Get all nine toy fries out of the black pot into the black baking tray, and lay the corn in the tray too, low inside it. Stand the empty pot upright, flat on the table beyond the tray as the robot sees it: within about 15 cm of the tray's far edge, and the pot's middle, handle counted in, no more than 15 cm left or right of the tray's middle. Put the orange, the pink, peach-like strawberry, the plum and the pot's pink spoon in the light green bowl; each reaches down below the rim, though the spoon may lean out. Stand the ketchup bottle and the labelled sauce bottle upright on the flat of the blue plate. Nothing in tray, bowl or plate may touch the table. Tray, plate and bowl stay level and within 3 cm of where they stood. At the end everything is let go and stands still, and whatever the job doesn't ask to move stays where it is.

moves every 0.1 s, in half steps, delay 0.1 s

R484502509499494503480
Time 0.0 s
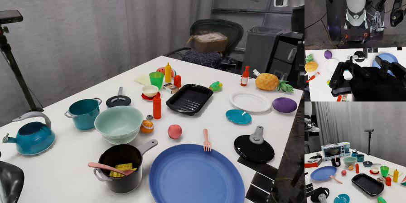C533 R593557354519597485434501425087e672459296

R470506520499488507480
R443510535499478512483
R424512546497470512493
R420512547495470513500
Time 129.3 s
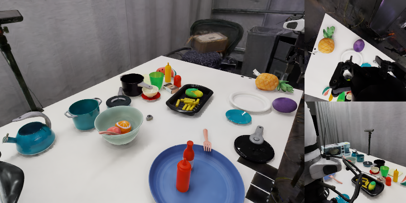C533 R633587415497600500489500401087e654456319

R518522536506498499500
R514520522502496499500
R512518512
R511518504498496501500
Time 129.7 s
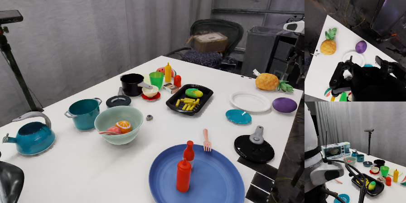C533 R635588418497600501488501401087e654456322

R510518498496496500500
R508516499
R509516500
R508512503
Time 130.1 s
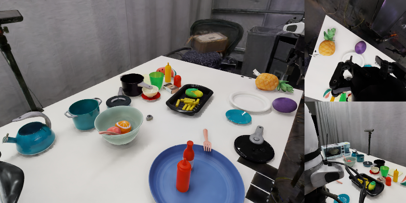C533 R635589417498600500488499401087e654456322

R509512505
R507512506
R507512506
R507510506
R502506505
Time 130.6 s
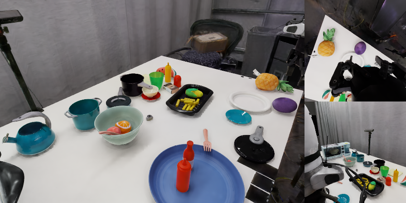C533 R636590417498600499489499401087e654456323

R498504505
R495500504
R495500502
R496498502
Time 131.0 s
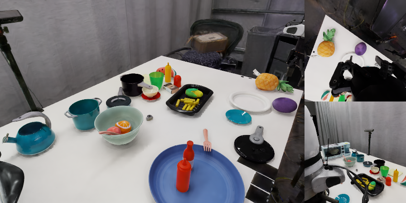C533 R636591417498600498490498401087e654457324

hold
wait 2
R497508503503516501500
R496518506504532500500
R497530503504544498500
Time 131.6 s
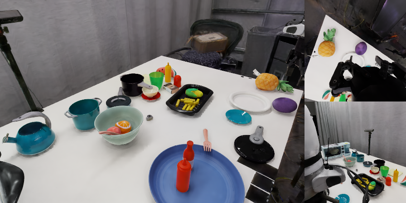C533 R636591418497600499487499401087e653457325

R497538497503550497500
R497556493501546497500
R500568491500542496500
R503582492500528496500
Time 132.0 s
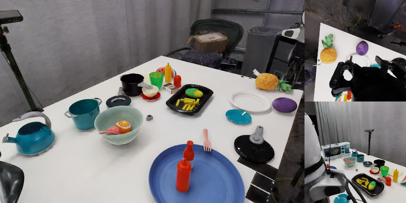C533 R635596419497600501465500406087e652458329

R504586494500516496500
R504580494500508496500
R504560494500506496500
R503548497
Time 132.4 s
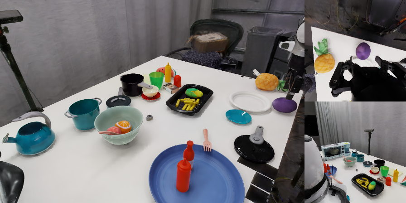C533 R635607418498600501457500410087e651460337

R503538497
R501534497
R501530497
R501528497
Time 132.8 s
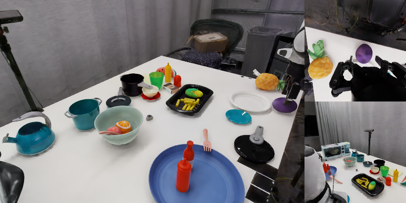C533 R635613418498600501456500410087e650462343

R501520497
R501518497498500496500
R500518496
R501518497
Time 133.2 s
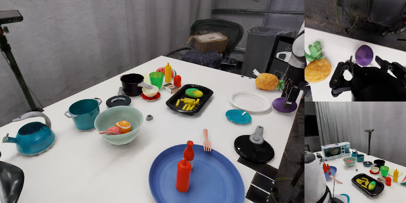C533 R635616417498600501456500410087e649463345

R501516497
R500512500
R500508500
R500504500
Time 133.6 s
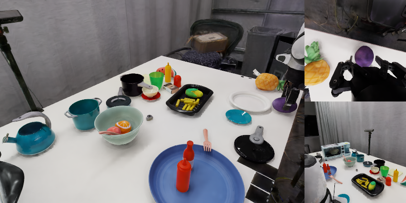C533 R635618417498600500456499410087e649464347

hold
hold
hold
R500502500499502498460
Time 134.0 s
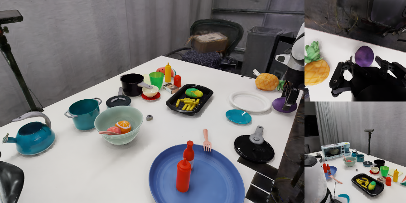C533 R635618417499600500457500410087e649464347

R500502500500502500460
R500502500500502500460
R500500500500500500460
R500500500500500500460
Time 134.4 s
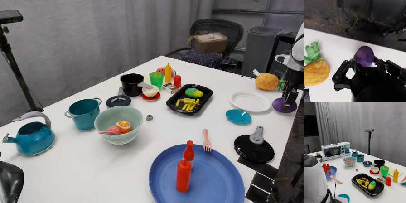C533 R635618417499600501456500410063e649464347

R500500500500500500460
R500500500500500500460
R500500500500500500460
hold
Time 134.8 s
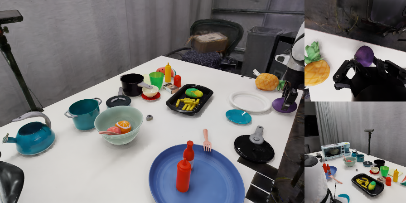C533 R636618417499600501456500410061e649464347

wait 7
R505488496
R507476492
R512444473496500500490
R516414453491500500490
R475396445494494505490
R433386445500488509490
R404406449503484512490
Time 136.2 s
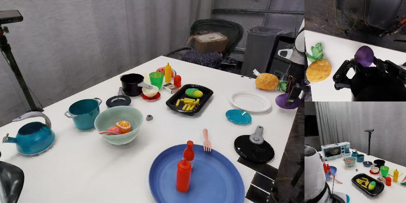C533 R635611415499600498456498410061e650461340

R395428449503484512490
R402450454502484510490
R437468463499488507490
R438474471501488506490
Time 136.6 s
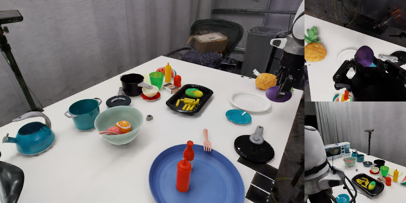C533 R619601411494600502463499407061e649458329

R434474475501488506490
R418470480504486509490
R432472485503490507490
R427470489506490508490
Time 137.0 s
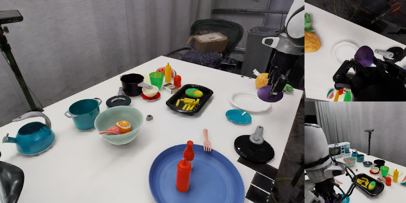C533 R609599409492600502468499405061e648458328

R422470494509490509490
R411470497511490510490
R425474495509492509490
R423478489506492508490
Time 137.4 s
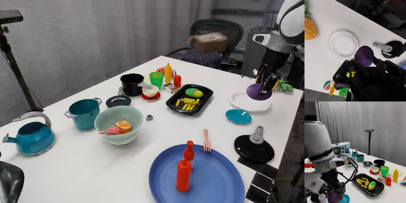C533 R598596408488599506474503404061e647458327

R419480486504490509490
R407482485504490509490
R426486487503492507490
R424490488502492505490
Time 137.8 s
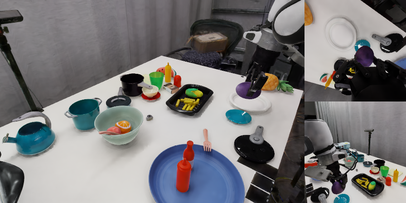C533 R586593406485599508479505402061e645458326

R420492488502490505490
R408492487503490507490
R425494490502492505490
R423496489502490505490
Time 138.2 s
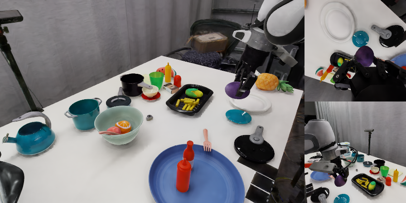C533 R575592404482598509484506401061e643458327

R419494491504488505490
R409492489504486505490
R428494491503490503490
R425494490504490505490
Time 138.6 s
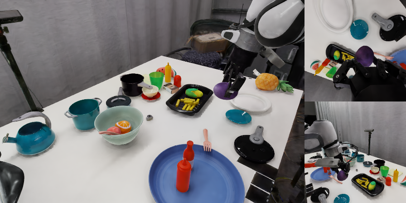C533 R563591402479597509490508401061e640459329

R422494492504490505490
R410492490505488506490
R426494492504492505490
R423494491504492505490
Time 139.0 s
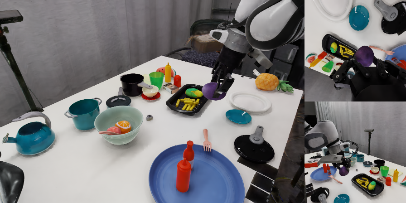C533 R552590400476597510495510401061e636460331

R419494491504490505490
R407492489504488505490
R426494492504492505490
R422494492504492505490
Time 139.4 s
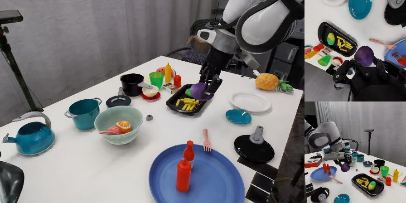C533 R541589398474596511500512401061e633462334

R418496493504490505490
R406494492505488506490
R425496495504492505490
R422498494504492505490
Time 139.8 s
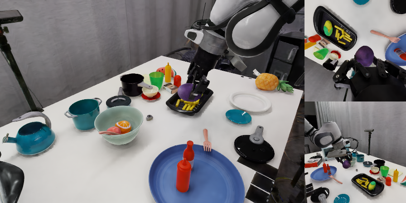C533 R529588396471595512505514401061e628465336

R418498493504490505490
R406496492507490506490
R426498496504492505490
R421500496506492504490
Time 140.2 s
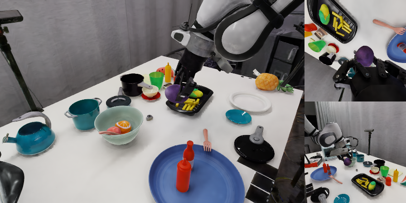C533 R518588394468594513509517402061e624467339

R418502498506492504490
R407502498507490506490
R425502499506492504490
R422504498506492504490
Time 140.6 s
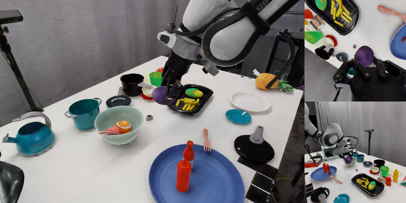C533 R506589392466593514514520403061e618471341

R417506501507492506490
R404506497507490506490
R423506500506492504490
R420510499506492504490
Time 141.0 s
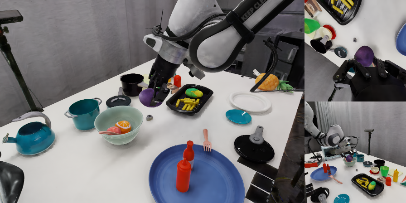C533 R495590390463592515518523404061e612476342

R417514501508492503490
R410514499508490503490
R407524498509490505490
R414530500509492505490
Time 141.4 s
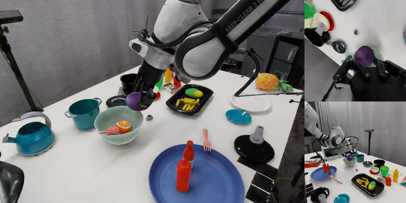C533 R484592388460590516523526406061e605482343

R427530503507492506490
R444522508506496504490
R464522512
R478520514
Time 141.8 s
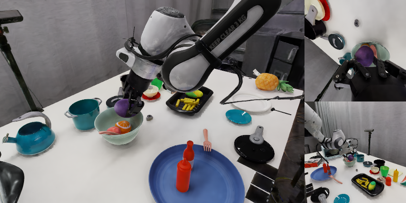C533 R475597386458589516526529408061e599489344

R486520513
R490518511
R491514509
R491508509
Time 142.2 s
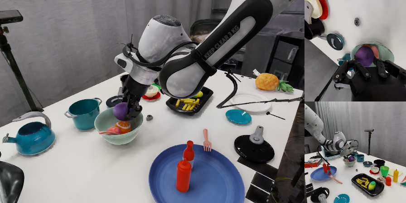C533 R473602387458589517526530408061e596492344

R493506508
R493506508
R495508509
R495506509
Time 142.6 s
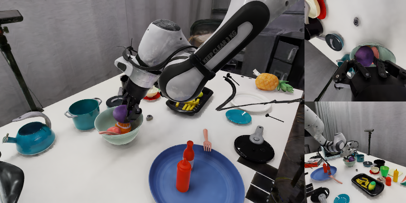C533 R473604387458589517526530408061e595494344

R495502509
R494498507
R494494507501500502522
R496494506501500502522
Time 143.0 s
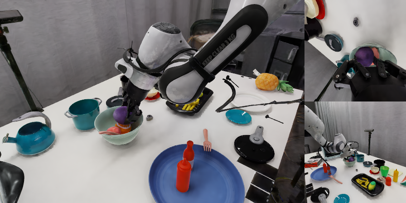C533 R473605387458589517526530408061e595494345

R496494506501500502522
R498496505500500500516
R500498504500500500507
hold
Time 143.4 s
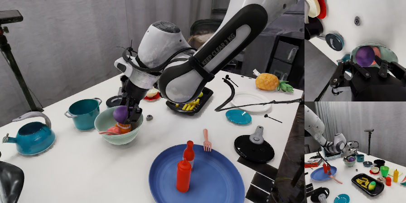C533 R472604387457589517526530408083e595494345

hold
hold
hold
hold
hold
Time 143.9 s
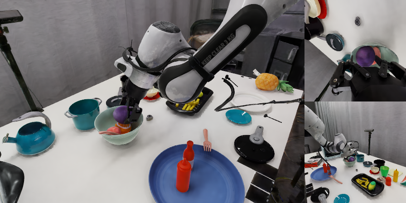C533 R472604388458589518526531408083e595495345

hold
hold
hold
hold
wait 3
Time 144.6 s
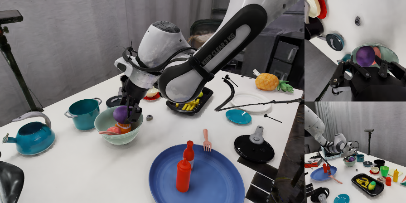C533 R472604388457589517526530408083e595494345

hold
R502490499
R502478499
R510456498498502496500
R519436498497502493500
R530400499497502493500
R540372501495502494500
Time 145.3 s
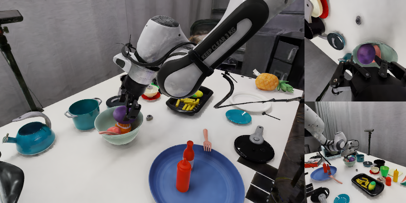C533 R472600388458589517525529408083e597492345

R554354504
R568350504
R558390498500498500500
R542432492503496501500
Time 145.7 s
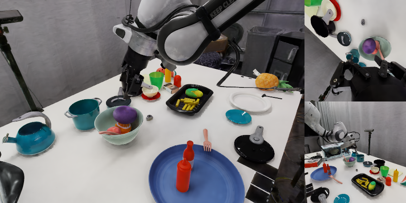C533 R475579392458589517524529407083e604484344

R530476484
R522500481
R517506484
R514502487
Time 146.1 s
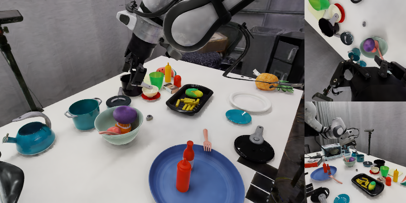C533 R477573392458589518524530408083e608479342

R513496490
R511494491
R508492494
R505494498
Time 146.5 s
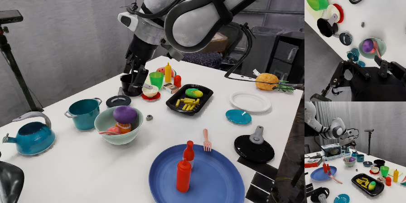C533 R479574390458589517526529408083e608478342

R502496499
hold
hold
R499502503
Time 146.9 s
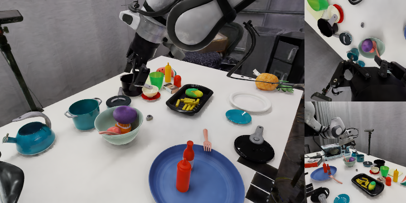C533 R479573390458589517526530408083e609477341

R496502502
R496502500
R495502498
R496500500
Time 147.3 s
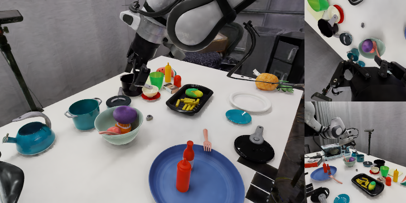C533 R480573390458589517526530408083e609477341

R496500500
hold
hold
hold
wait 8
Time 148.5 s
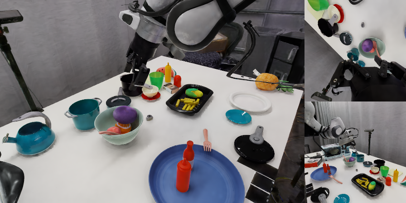C533 R479573390458589517526530408083e609477341

hold
hold
hold
hold
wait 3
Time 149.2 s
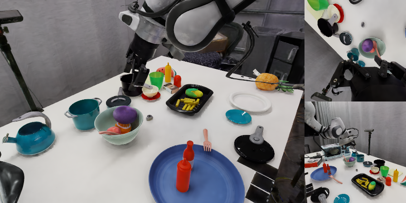C533 R479573390458589517526530408083e609478341

hold
hold
hold
hold
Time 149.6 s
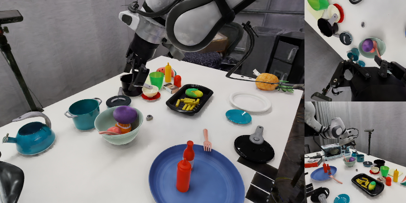C533 R479573390458589517526530408083e609478341

done
